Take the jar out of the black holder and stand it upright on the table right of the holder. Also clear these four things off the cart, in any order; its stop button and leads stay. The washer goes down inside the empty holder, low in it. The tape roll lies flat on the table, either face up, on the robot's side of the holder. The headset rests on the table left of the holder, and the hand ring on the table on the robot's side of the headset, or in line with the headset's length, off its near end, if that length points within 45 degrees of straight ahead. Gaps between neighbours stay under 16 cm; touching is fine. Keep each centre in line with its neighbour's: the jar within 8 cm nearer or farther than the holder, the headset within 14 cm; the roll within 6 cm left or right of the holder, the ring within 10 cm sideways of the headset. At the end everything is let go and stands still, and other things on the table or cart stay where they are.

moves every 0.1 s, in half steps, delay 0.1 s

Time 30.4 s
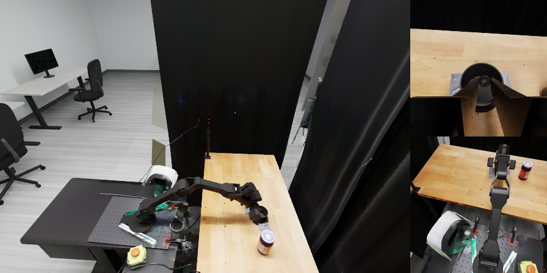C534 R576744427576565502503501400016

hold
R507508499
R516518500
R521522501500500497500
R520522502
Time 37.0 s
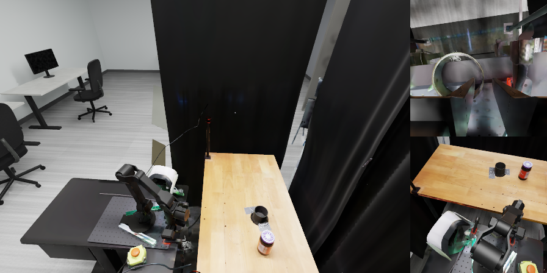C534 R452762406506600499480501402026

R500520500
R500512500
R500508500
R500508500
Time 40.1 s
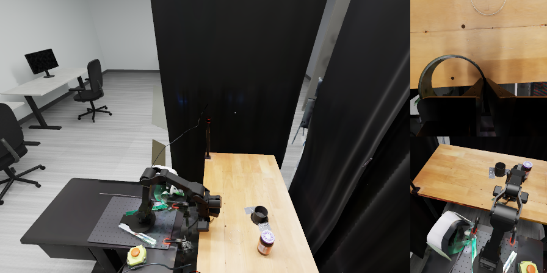C534 R501746408519598498489500401002

R631536542500492487499
R612538542501494489499
R590538540500494490499
R568528532501496492499
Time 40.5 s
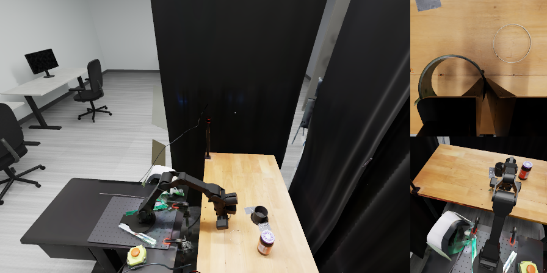C534 R525754416526596499494500400002

R541518521
R516506507
hold
hold
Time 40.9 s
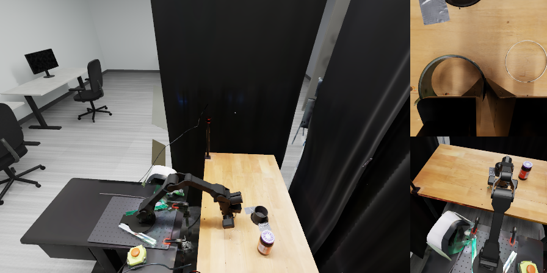C534 R532758419529596499496500400002

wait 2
R500512500
R502524499
R501530502
R500518500
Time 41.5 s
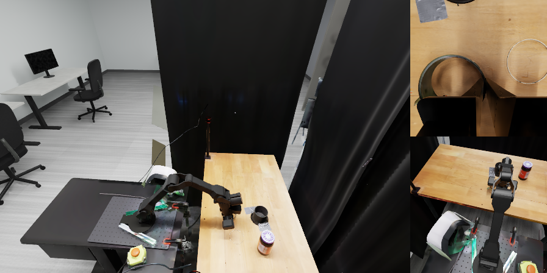C534 R532761419529596499496500400002

R500510500
R500508500
R500508503
R500506503
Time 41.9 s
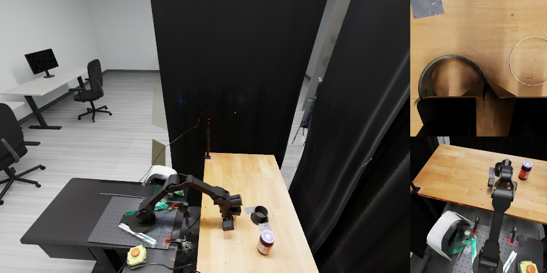C534 R532763419529596499495500400002

R500500500500498500524
R500502500500498500524
R501500502500498500520
hold
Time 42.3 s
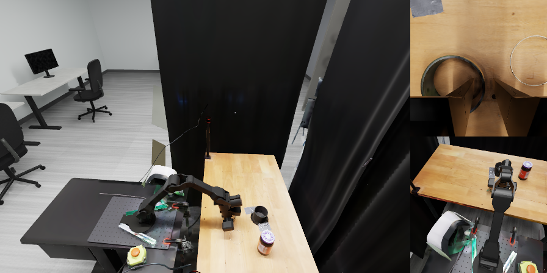C534 R532764419529596499496501400027

hold
hold
R492458509
R484414516500502500500
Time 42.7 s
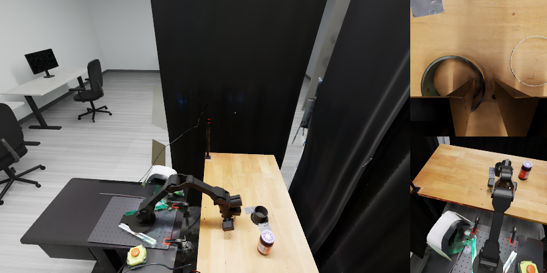C534 R532762419529596499496501400027

R468398534499504498514
R454410551500506500514
R449418558500504500517
R449416558501504502510
